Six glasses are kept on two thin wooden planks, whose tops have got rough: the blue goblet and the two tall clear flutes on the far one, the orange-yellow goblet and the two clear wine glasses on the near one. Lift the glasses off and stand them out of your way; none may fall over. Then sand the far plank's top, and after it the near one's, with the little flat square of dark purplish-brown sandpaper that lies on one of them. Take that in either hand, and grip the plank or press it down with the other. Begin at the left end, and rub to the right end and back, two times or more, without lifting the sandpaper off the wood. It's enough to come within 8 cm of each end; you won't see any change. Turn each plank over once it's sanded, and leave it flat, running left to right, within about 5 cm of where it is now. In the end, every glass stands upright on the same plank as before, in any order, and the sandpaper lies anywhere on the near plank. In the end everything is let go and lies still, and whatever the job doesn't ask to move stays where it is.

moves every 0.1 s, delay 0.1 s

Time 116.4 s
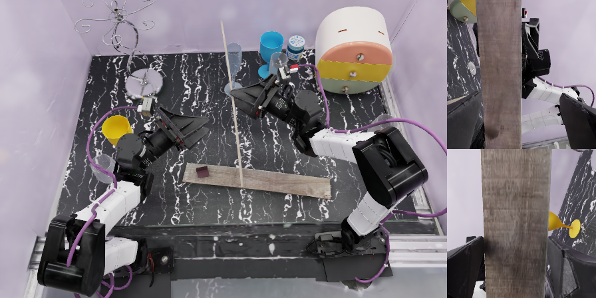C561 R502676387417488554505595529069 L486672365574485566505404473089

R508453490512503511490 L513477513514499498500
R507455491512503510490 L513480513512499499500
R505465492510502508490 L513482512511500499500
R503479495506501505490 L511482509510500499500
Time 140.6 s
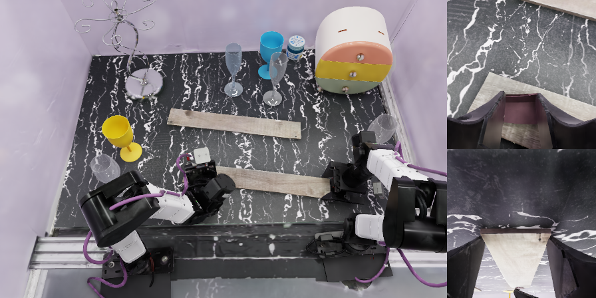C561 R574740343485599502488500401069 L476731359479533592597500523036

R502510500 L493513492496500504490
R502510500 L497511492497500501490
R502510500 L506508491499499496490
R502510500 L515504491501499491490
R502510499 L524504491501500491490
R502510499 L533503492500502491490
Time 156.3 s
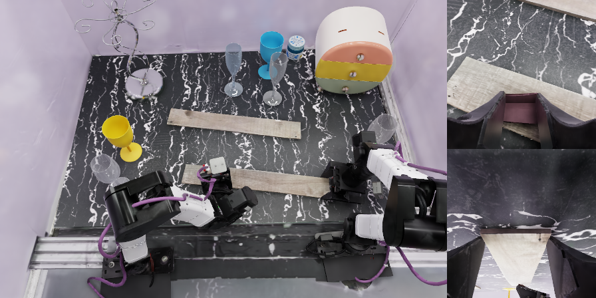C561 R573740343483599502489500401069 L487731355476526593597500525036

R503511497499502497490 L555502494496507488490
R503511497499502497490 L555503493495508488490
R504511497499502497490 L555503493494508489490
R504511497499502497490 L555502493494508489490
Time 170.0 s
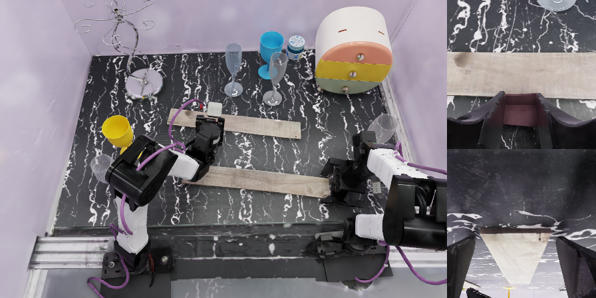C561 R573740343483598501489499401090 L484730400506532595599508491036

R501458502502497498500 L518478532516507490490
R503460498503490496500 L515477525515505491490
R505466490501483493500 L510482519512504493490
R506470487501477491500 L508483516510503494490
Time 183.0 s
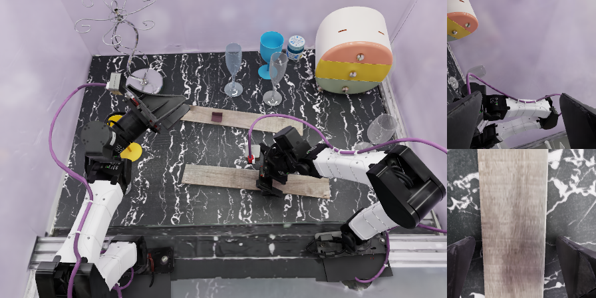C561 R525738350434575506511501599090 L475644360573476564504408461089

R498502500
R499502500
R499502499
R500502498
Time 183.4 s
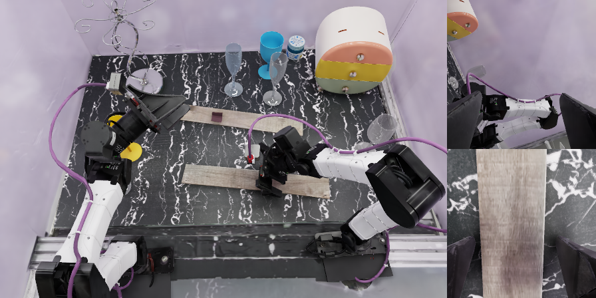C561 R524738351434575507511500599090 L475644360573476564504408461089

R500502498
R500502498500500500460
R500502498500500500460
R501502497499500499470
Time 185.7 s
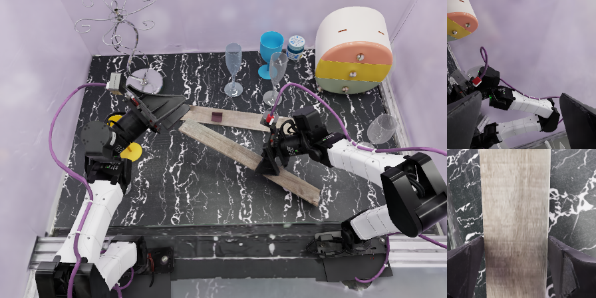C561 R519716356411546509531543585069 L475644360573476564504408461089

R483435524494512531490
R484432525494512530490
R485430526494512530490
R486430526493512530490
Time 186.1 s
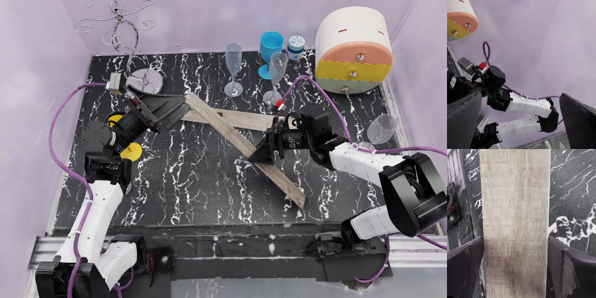C561 R514705361405527517530560574069 L475644360573476564504408461089

R487432525493513529490
R489434524493514529490
R490434524493515528490
R492435524494516529490
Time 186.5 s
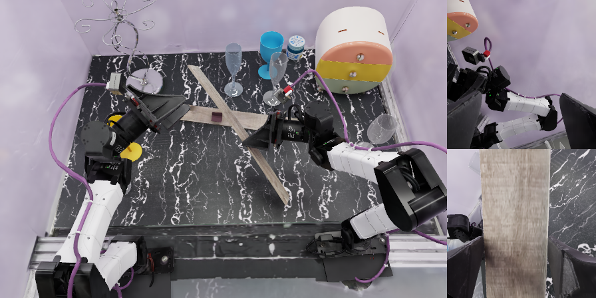C561 R510694366404509526524575561069 L475644360573476564504408461089

R492437522494516529490
R492438519494516529490
R494439518494516529490
R496438518494517529490 L502504504
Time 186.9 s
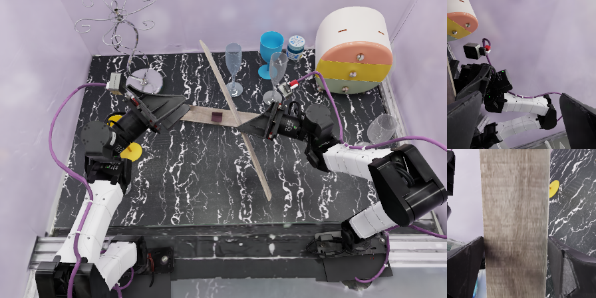C561 R506685370408496538516587548069 L475644360573476564504408461089

R497439518494517529490 L505507508
R500446517496515526490 L512515518
R503451515499513522490 L518522527
R506457513502511518490 L517521525
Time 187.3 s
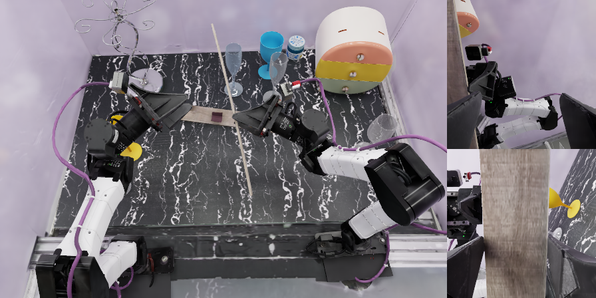C561 R503679372413487548507593537069 L477646362574477563503407462089

R507460510505508514490 L517521527502498501500
R506463506507506511490 L517519527504497501500
R506465505508504510490 L519518529506498501500
R505466504508504509490 L516514525506498501500
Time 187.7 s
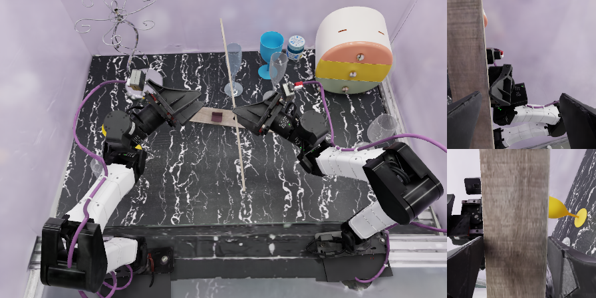C561 R503677374417485554503594533069 L483655371574480564503406466089

R505466503508503509490 L513507522507497501500
R505468502508503508490 L511498517509497500500
R503472501508502506490 L511493515510498500500
R502476500507501505490 L510493515509498500500
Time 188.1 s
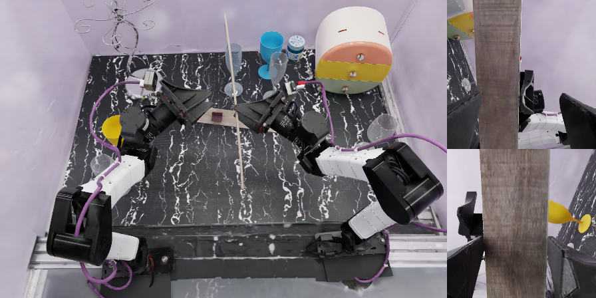C561 R504673375419479556500594535069 L488664378574482565504405469089

R502481500505500503490 L508492513509498500500
R501487499503500502490 L507490510509499500500
R501494499 L505488507508499500500
L505488507508499500500
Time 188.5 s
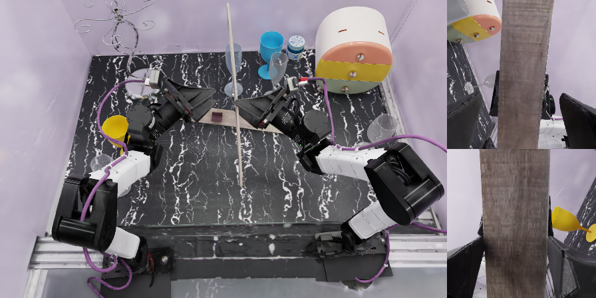C561 R504668375421474555497592539069 L489666381574481565504406468089

R500502500 L505488507507499500500
R500503501 L506490508507499500500
R500503501 L506492508506499500500
R500503500 L505491506506500500500
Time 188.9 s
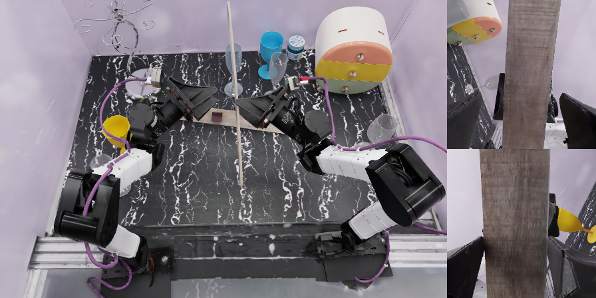C561 R504668375421473555497592540069 L490666383573481565504406467089

R500503500 L504489504507500500500
R500503501 L503487503507500500500
R500503500 L503487502507500500500
R500503500 L503487502506500500500
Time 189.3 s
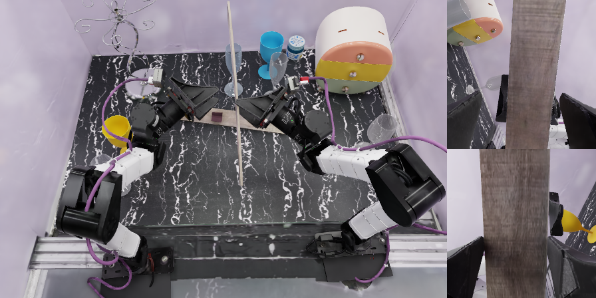C561 R504668375421474555497592540069 L491667383573480565504406467089

R500503500 L503487502506500500500
R500502500 L502489502505500500500
L501494501504499500500
hold
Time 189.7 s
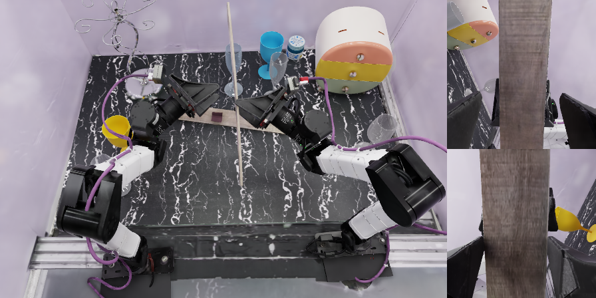C561 R504668375420474555497592539069 L491663384573477564504408462089

hold
L500502500
L500502500
L500502500
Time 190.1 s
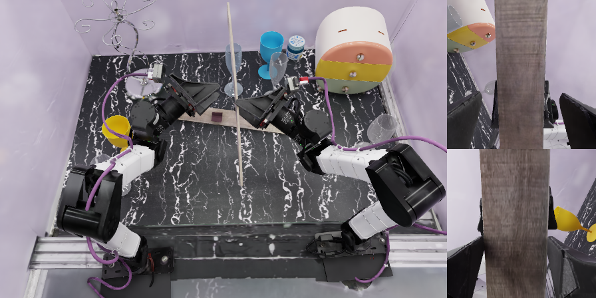C561 R504668375420474555497592539069 L491663384573476564504408461089

L500502500
L500502500
L500502500
L500502500
L500502500
L500502500
L500502500
L500502500
L500502500
L500502500
L500502500
L500502500
L504502500
L507501500
L514501500500500501500
L517499501
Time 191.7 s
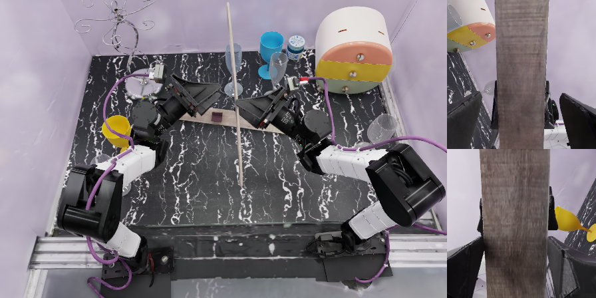C561 R504668375420474555497592539069 L493664384573476564504408461089

L515498502
L512497504
L509494506
L509493506
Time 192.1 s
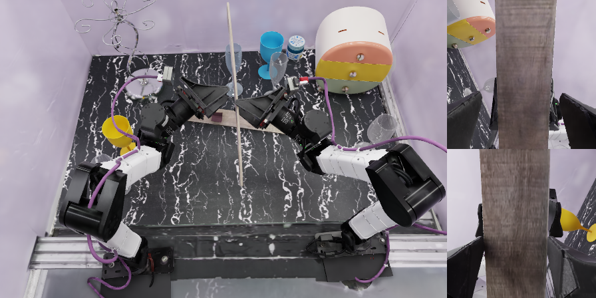C561 R504668375420474555497592539069 L498665383574477564505408462089

L509493506502499500500
L509494505
L509494505
L507492504
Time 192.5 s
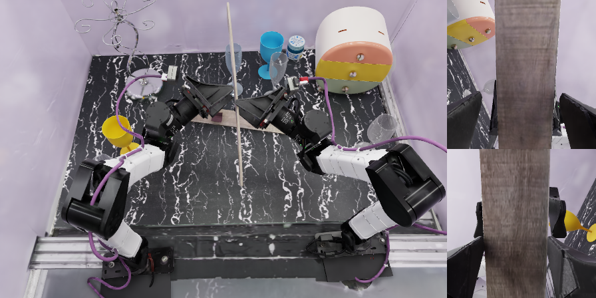C561 R504668375420474555497592539069 L501666384574478564505408462089

L505491503
L502491503
L501492503
L501492503
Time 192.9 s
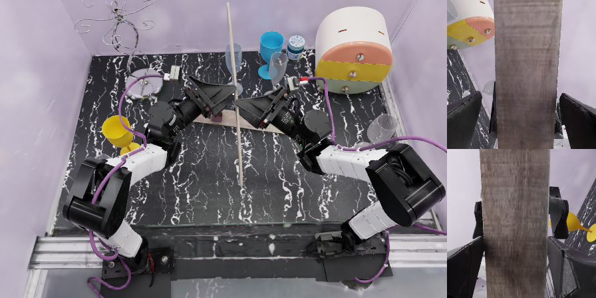C561 R504668375420474555497592539069 L502665384574477564505408462089

L501492503
L501493502
L500497501
hold
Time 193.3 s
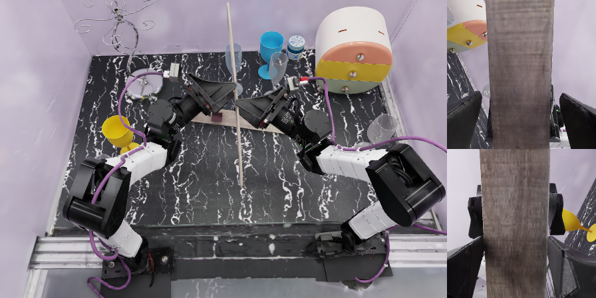C561 R504668375420474555497592539069 L502663385573476564505409460089

hold
hold
hold
hold
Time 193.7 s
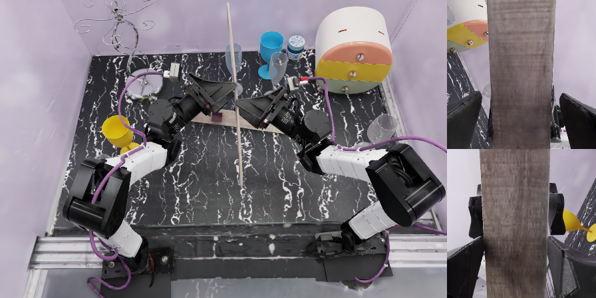C561 R504668375420474555497592539069 L502664385573477564505408460089

L500499500500500500461
L500499500500500500461
L500500500500500500472
L500500500500500500483
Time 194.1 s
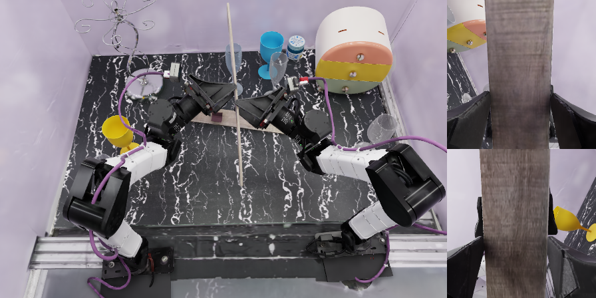C561 R504669375420475555497592539069 L502664385573476564505408460069

L500500500500500500483
L500500500500500500483
R500500500501500500523
R500500500501500500523
R500500500500500500521
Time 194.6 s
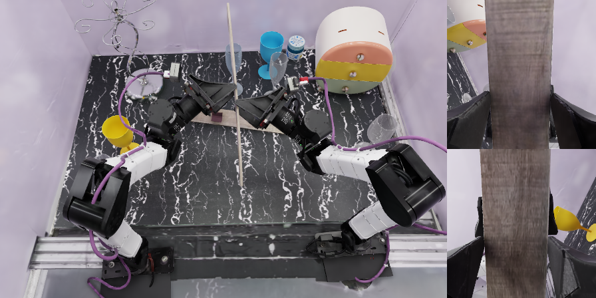C561 R504668375421473555497592540089 L502664385573477564506408461069

R500503500 L500498499
R499504501 L500497499
R499504501 L499497499
R500504501 L499497499
R505504502 L500497499
R510504502 L500497499
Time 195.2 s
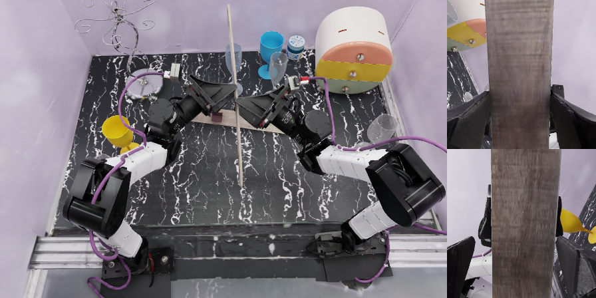C561 R504667375421473555496592540091 L502664385573478564506408461069

R524504502 L500497499
R537504503 L499497499
R531503502499500498500 L499497499
R532502497500500493500 L500498499
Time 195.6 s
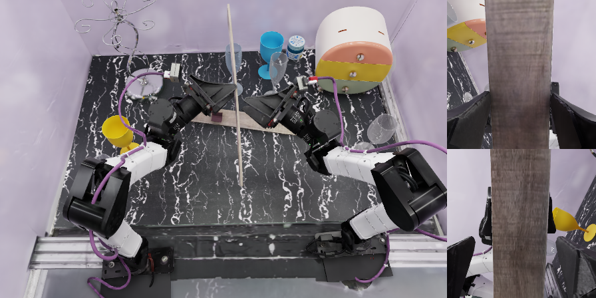C561 R514668377422474557498592539091 L502664385573477564506408461069

R532503493500499487500
R530508492499499485500
R531512495498502480500 L501502499501502502490
R524521494496502475500 L502504498503503504490
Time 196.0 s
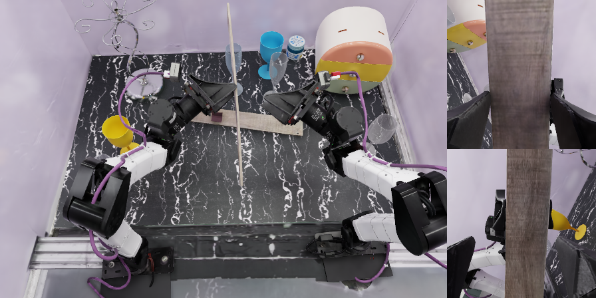C561 R524664375421477557504590543091 L502664385573476564505408460069

R524526495494503471500 L505508495506507509490
R526521495496503470500 L508512492509511514490
R528517496497504469500 L511515490512514518490
R528519495496503469500 L512517489513516521490
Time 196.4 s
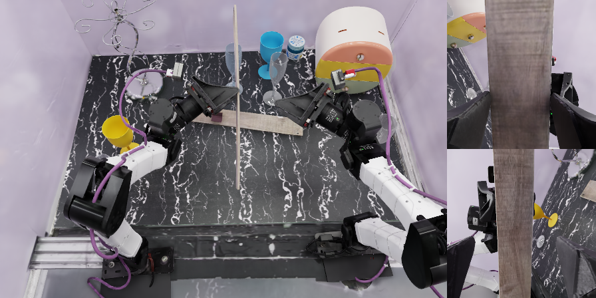C561 R533666372421497561529586542091 L505665382580478556509412453069

R528522494495504468500 L510522489513516523490
R529522492495503468500 L509526489512516524490
R530521491495503468500 L509531488512516524490
R532518491496504468500 L509534487511516524490
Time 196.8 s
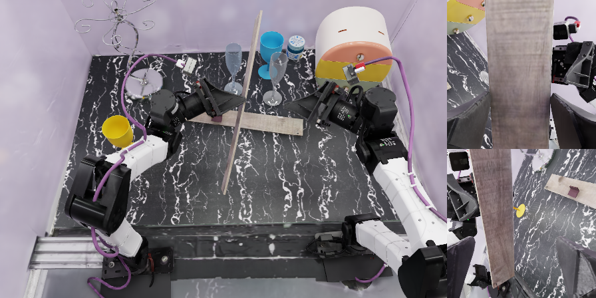C561 R541667370426518565553575539091 L509668379590487541517423439069

R534515491497504468500 L510538486511516524490
R535514490497505468500 L511540483510516524490
R536511490498505468500 L512542480511517524490
R536510490497505468500 L514544477511518524490
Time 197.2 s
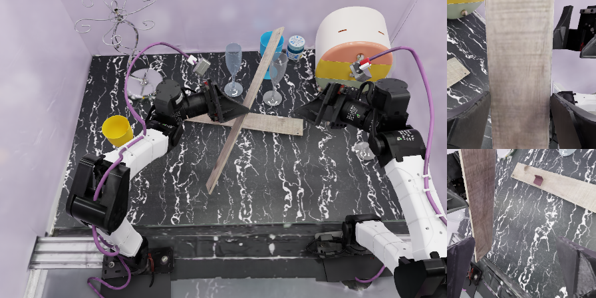C561 R550668368437536568573558536091 L511675377595502530524436427069

R537508491497505468500 L514546474510519524490
R538506492497506468500 L513547474510518523490
R539505493497506468500 L511548473510518523490
R539505494496506468500 L510547472510518523490
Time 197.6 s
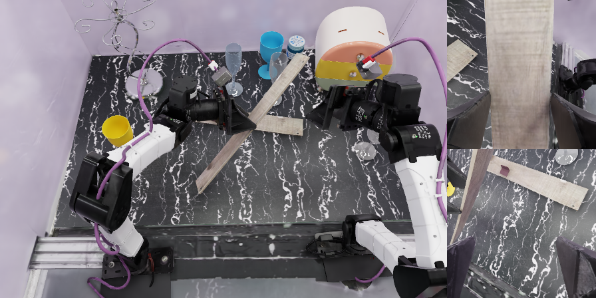C561 R559667365452550572587536533091 L517685371597519517524451416069

R538502494496506468500 L508545473510518523490
R538500494497506469500 L506544474511517524490
R531500495497505473500 L504544475511517524490
R525501495497503478500 L503544474511517524490
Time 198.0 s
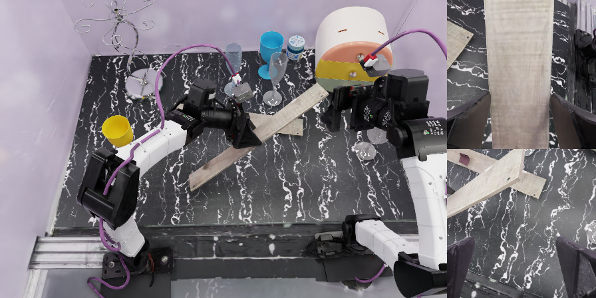C561 R569665364471560575595513527091 L522696365593536506518467407069

R517502498496502485500 L502543474510517524490
R511502500497501490500 L500543474510517524490
R506501502497500493500 L499541475510516524490
R503500502498499495500 L499539475510516524490
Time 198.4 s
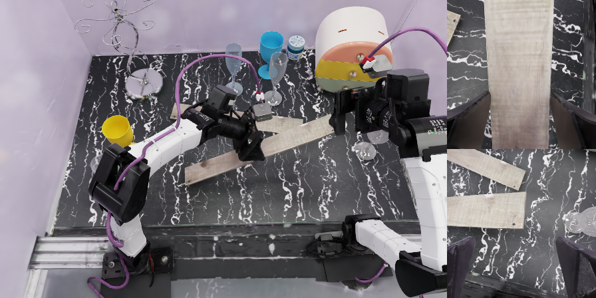C561 R573666362479563574597503525091 L525706360584554498509482402069

R502499503499499496500 L498539476510516524490
R501499503499498497500 L498539476510516524490
R500499503499499497500 L496544478510515523490
R500499502 L495546480508514521490
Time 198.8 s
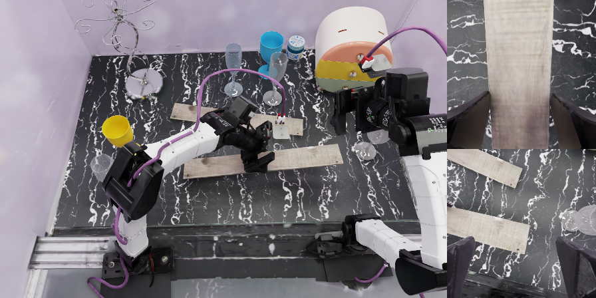C561 R574666363480565574597501525091 L529717354571570495497496400069

L492537484505510516490
L490533490502507511490
L489528493499504507490
L489527492498503505490
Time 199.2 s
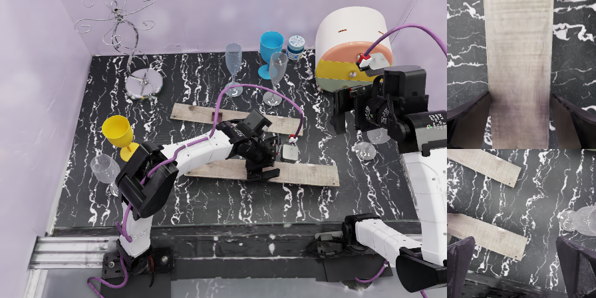C561 R573666363481565573597500526091 L530725352563577495490502401069

L489530491496502505490
L488529489495502505490
L490525490496502504490
L490520490496502503490
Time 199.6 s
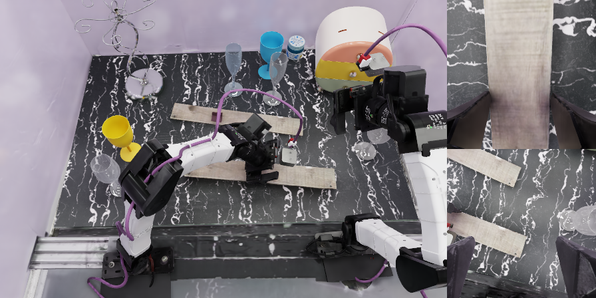C561 R573666363481566573597500526091 L529730353562578496489503401069

L490519490496502503490
L490519490495502504490
L490519489495502504490
L489520488495502504490
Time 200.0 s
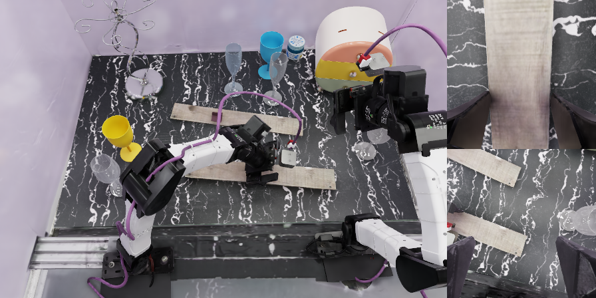C561 R573666363481566573597500526091 L529732353563578496489504401069

L489520488495502504490
L489518489495502504490
L490515489495502504490
L489514489495502504490
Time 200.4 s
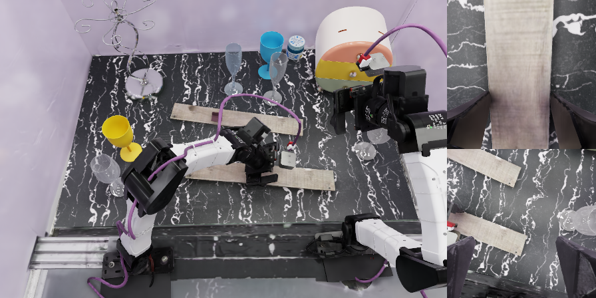C561 R573666363481566573597500526091 L529734353563578496489504401069

L489513488495502504490
L489512488495502504490
L488513488495501504490
L489511489495501504490
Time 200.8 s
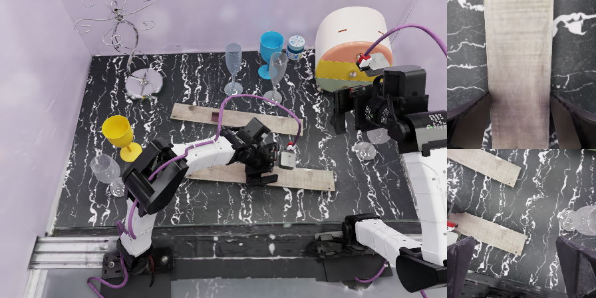C561 R573666363481566573597500526091 L529735352562578496489503401069

L492508490495501503490
L495504493496501502490
L496504493496501502490
L496504493497501502490
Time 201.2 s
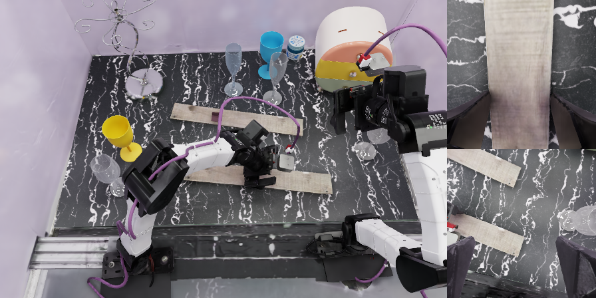C561 R573666363481566573597500526091 L528736351561579494488502401069

L497503494497501502490
L497502496
L497502498
L497502498
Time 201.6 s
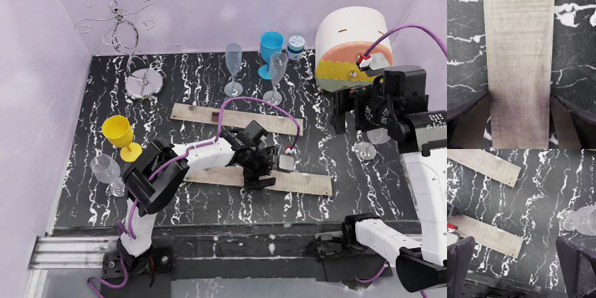C561 R573666363481566573597500526091 L528737350561579493488501401069

L499501498
L499501497
L499501498
L498501498
L498501499
L499502499
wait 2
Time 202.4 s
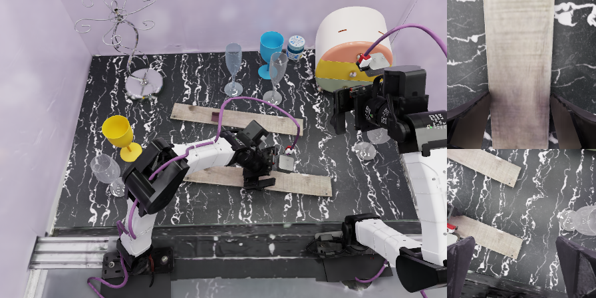C561 R573666363481566573597500526091 L527736350560579492487500401069

hold
L500501500500499500523
L500501500500499500523
L500501500500499500521
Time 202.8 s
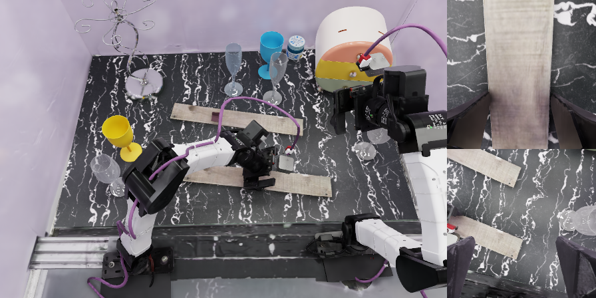C561 R573666363481565573597500526091 L527736348560579489486497401088

L501502506503498500500
L501503507504498500500
L501502507504498500500
L501502507504498500500
L500497508503498500500
L500491508504498500500
L500474508504498500500
L502456507504498500500
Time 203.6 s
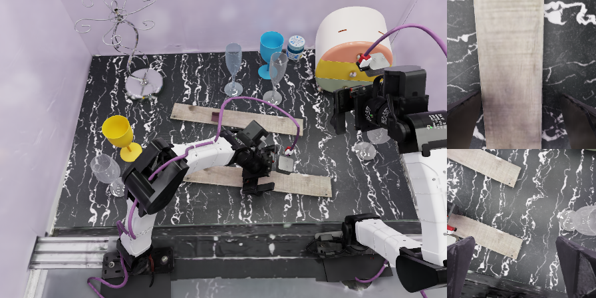C561 R573666363481565573597500526091 L526736348559580488486496401090

L498440518506492497500
L496428530509486493500
L491433541512480489500
L487441551515474486500
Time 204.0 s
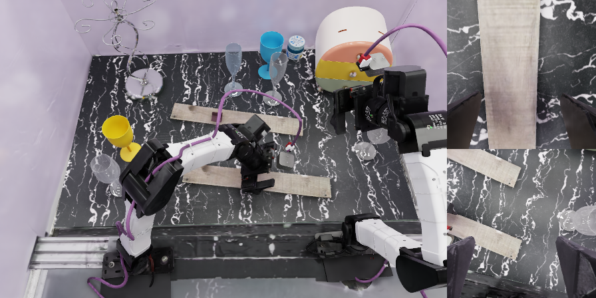C561 R573666363481565573597500526091 L523727349557581489491493401090

L487454557516471485500
L487466556516470485500
L489471556516470484500
L490469558518470483500
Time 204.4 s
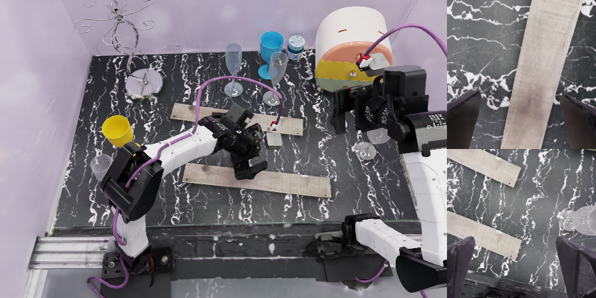C561 R573666363481565573597500526091 L516724359561579508516498401090

L491464560520469482500
L491458562522468482500
L492456563522468481500
L490455563522468481500
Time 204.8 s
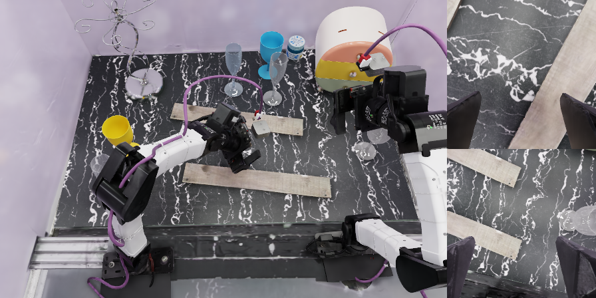C561 R573666363481565573597500526091 L511725370560574529540504409090

L488455563522468481500
L486454562523467482500
L486452561523467482492
L485452561523467482492
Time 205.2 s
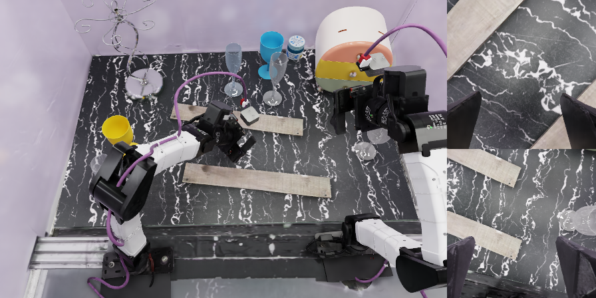C561 R573666363481565573597500526091 L506724380555568548560507420090

L483453561523467481489
L480456561522466482495
L478460561521466483492
L476464560520466483495
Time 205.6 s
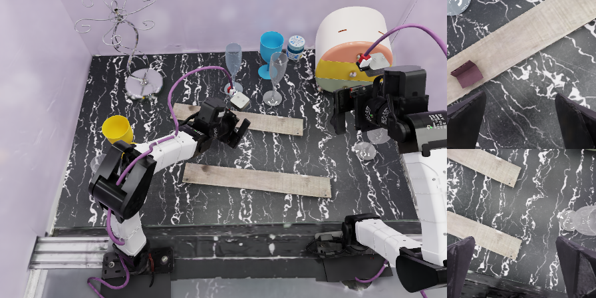C561 R573666363481565573597500526091 L501720393544557570581509442078

L475464560520466483491
L475459562522466482494
L479462558522469483492
L484464553523474484495
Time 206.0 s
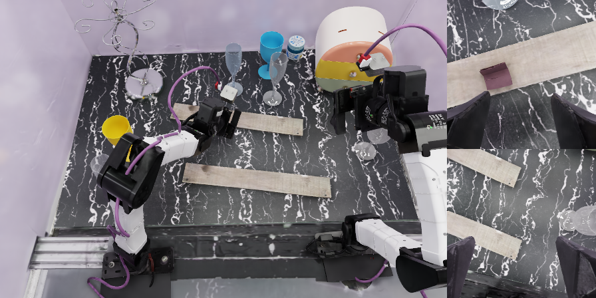C561 R573666363481565573597500526091 L494725402528553580592508462069

L488464545522479486500
L492466536520485487494
L495464531519488488495
L497463527519491489500
